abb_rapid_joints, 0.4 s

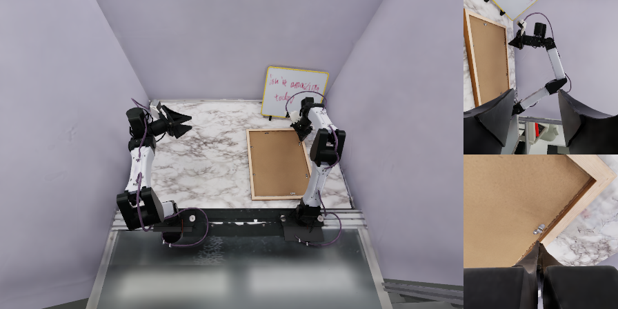R joints -5 126 106 -62 -1 -40, 429 -360 58, 14 1 -99, 56 -83 7, 0. L joints 14 71 58 -1 66 -73, 328 214 326, 61 -78 -12, 2 -13 99, 59. Camera -187 38 959, 49 -1 -87, 0 -100 1
T_ROB_R: MoveAbsJ [-4.6,125.6,105.7,-61.8,-1.2,-39.6], vmax, fine, tool0;
T_ROB_R: g_MoveTo 0.0;
T_ROB_L: MoveAbsJ [13.8,71.4,57.9,-0.7,65.6,-73.2], vmax, fine, tool0;
T_ROB_L: g_MoveTo 59.4;

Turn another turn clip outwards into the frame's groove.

T_ROB_R: MoveAbsJ [-4.5,126.1,108.5,-69.2,-4.0,-62.1], vmax, fine, tool0;
T_ROB_L: g_MoveTo 60.1;
